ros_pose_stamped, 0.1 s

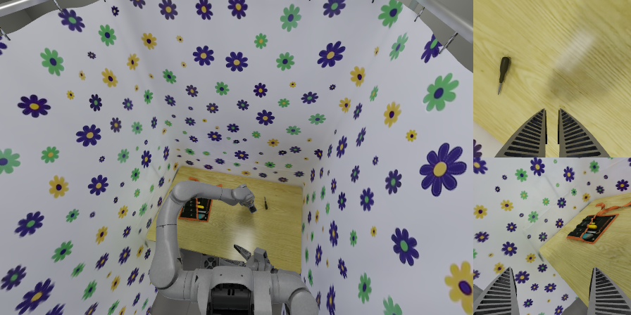R 169 31 185, 40 87 -30, 65 -50 -57, 119. L 513 -75 68, 30 -8 -95, -47 86 -22, 19. Camera -62 -25 1293, 62 2 -79, 3 -100 -1
right_pose: {position: {x: 0.1691, y: 0.0312, z: 0.1846}, orientation: {x: -0.781, y: -0.197, z: -0.374, w: 0.461}}
right_gripper: {position: 0.1192}
left_pose: {position: {x: 0.5134, y: -0.0753, z: 0.0683}, orientation: {x: -0.256, y: 0.954, z: -0.081, w: 0.136}}
left_gripper: {position: 0.0186}

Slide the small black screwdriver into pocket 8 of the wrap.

right_pose: {position: {x: 0.1691, y: 0.0311, z: 0.1844}, orientation: {x: -0.781, y: -0.196, z: -0.374, w: 0.460}}
left_pose: {position: {x: 0.5066, y: -0.1446, z: 0.0662}, orientation: {x: -0.163, y: 0.970, z: -0.102, w: 0.151}}
left_gripper: {position: 0.0197}
